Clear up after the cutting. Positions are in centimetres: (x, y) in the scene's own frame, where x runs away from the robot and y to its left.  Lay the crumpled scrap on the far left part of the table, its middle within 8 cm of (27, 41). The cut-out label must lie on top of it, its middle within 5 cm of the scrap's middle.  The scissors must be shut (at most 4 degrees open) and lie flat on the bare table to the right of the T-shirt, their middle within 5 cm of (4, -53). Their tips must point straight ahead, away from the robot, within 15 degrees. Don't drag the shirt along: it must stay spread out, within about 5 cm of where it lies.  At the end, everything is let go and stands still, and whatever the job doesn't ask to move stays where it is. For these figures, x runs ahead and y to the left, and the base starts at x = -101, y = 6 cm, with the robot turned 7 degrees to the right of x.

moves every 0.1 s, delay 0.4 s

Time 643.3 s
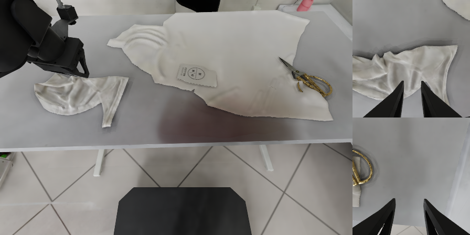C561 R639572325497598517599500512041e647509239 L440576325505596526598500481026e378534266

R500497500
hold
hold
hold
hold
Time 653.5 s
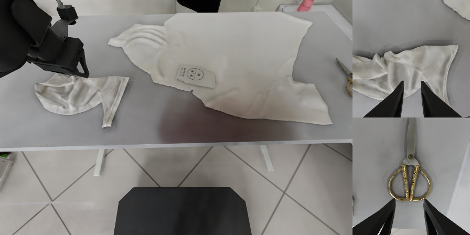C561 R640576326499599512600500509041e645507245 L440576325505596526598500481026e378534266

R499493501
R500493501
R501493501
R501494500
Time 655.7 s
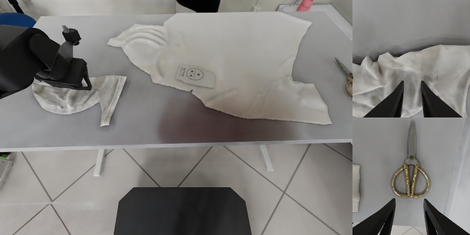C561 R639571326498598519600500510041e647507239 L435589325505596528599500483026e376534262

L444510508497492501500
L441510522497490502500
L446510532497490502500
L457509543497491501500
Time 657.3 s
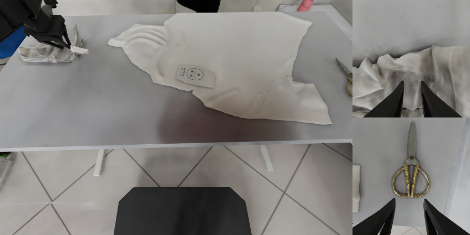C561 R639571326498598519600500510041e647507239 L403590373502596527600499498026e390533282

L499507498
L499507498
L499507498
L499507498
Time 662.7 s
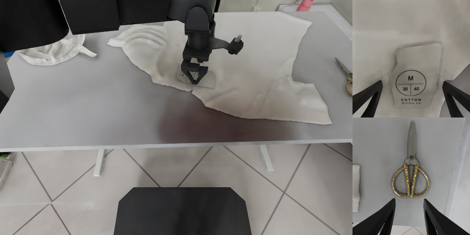C561 R639571326498598519600500510041e647507239 L518590340509600498475500403092e447517314

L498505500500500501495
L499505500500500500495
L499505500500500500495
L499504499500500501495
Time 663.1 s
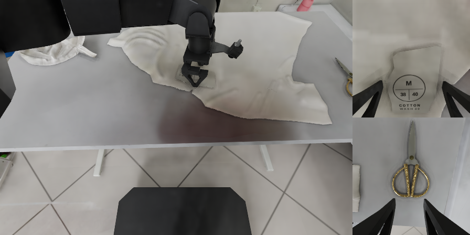C561 R639571326498598519600500510041e647507239 L518591340508600498474500403089e448518314

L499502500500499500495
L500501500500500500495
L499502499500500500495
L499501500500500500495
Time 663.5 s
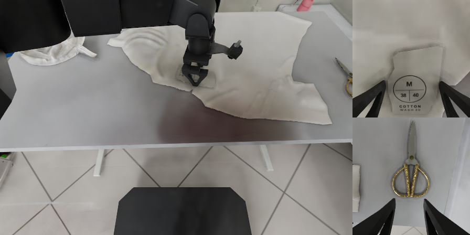C561 R639571326498598519600500510041e647507239 L518592340508600498474500403081e448518314

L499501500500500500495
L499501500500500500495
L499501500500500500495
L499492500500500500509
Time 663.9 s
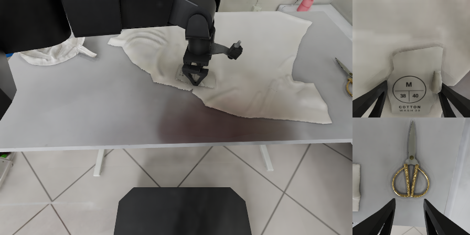C561 R639571326498598519600500510041e647507239 L518592340508600498474500403075e448518314

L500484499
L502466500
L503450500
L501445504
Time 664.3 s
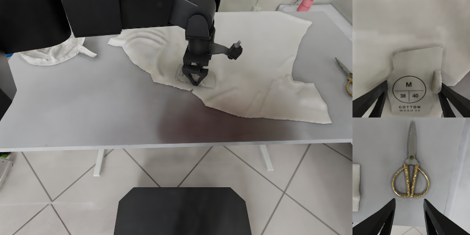C561 R639571326498598519600500510041e647507239 L518592340508600498474500403075e448518314

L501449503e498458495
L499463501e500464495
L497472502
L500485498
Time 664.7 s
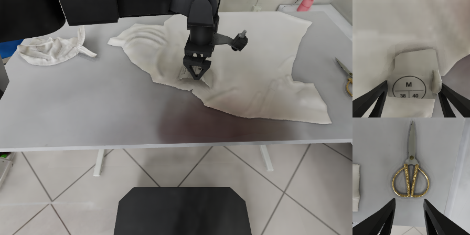C561 R639571326498598519600500510041e647507239 L518583339507600497474499403075e447512313

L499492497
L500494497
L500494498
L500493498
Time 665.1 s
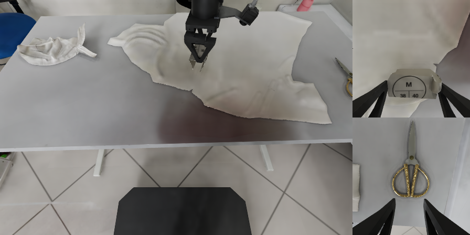C561 R639571326498598519600500510041e647507239 L518571340508600499475501403075e447502312

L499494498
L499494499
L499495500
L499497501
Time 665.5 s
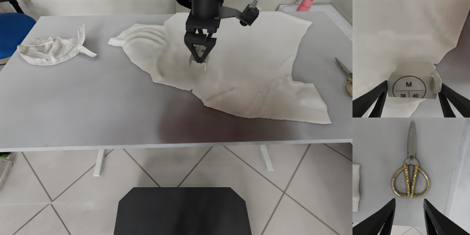C561 R639571326498598519600500510041e647507239 L519571340508600498474500403075e447502312

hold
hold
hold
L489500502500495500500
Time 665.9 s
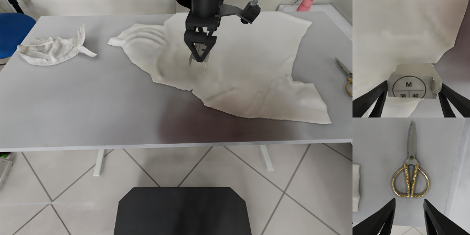C561 R639571326498598519600500510041e647507239 L518569339508600498474500403075e446501312

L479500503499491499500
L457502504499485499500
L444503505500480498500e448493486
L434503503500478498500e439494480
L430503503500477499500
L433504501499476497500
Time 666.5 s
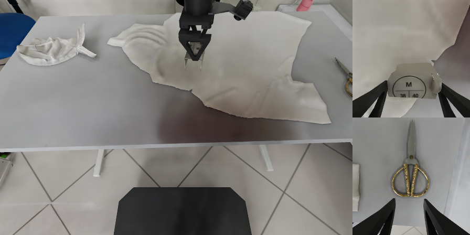C561 R639571326498598519600500510041e647507239 L513569341510599499484500401075e440500310

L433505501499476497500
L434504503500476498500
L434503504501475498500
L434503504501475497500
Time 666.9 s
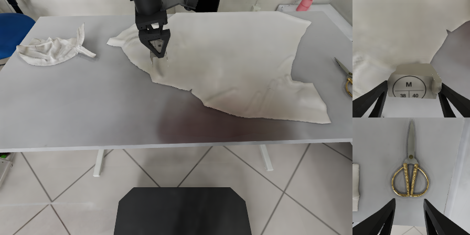C561 R639571326498598519600500510041e647507239 L483570344513599504523501403075e415499301

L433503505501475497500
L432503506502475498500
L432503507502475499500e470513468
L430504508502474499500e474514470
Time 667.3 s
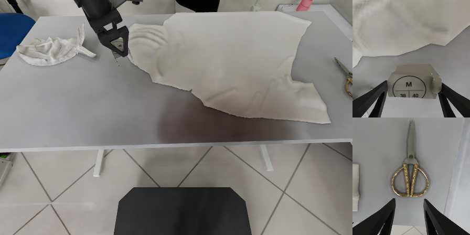C561 R639571326498598519600500510041e647507239 L459571346514599509553500415075e398501290

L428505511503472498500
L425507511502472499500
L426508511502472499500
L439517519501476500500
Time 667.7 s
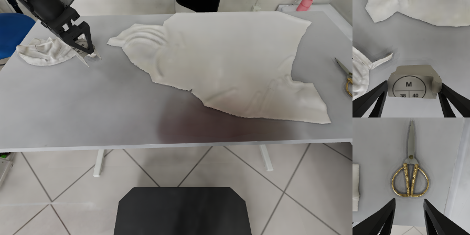C561 R639571326498598519600500510041e647507239 L433571348513598517579500438075e386503276

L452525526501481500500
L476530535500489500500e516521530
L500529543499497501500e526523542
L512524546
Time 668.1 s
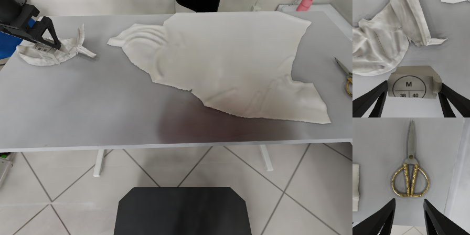C561 R639571326498598519600500510041e646507239 L405573352507597524595500470075e380506269

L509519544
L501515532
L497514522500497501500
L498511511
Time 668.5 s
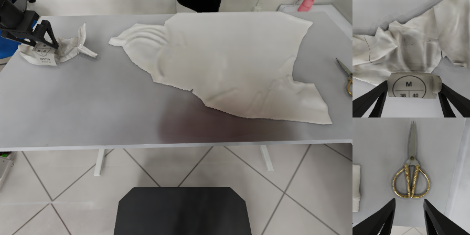C561 R639571326498598519600500510041e647507239 L397582364506597525598499482075e384512277

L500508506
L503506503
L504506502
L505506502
